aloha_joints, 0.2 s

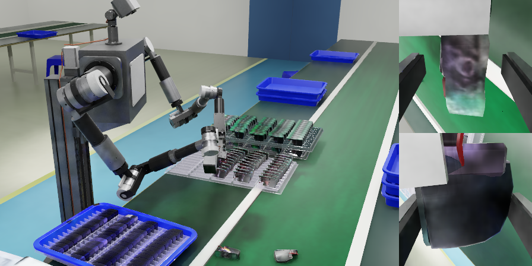R joints 117 -103 -73 -99 33 125 11, 407 -125 147, 0 72 -70, -1 -70 -72, 46. L joints -117 -97 148 -102 -33 77 107, 437 -109 159, 8 -70 -71, 0 72 -70, 45. Camera 528 -1777 873, -10 93 -34, 99 10 0
[-2.049, -1.700, 2.591, -1.772, -0.583, 1.350, 1.875, 0.54, 2.044, -1.806, -1.282, -1.720, 0.567, 2.179, 0.185, 0.56]

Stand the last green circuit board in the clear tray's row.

[-2.049, -1.705, 2.590, -1.761, -0.587, 1.346, 1.877, 0.14, 2.044, -1.806, -1.283, -1.720, 0.567, 2.179, 0.185, 0.41]
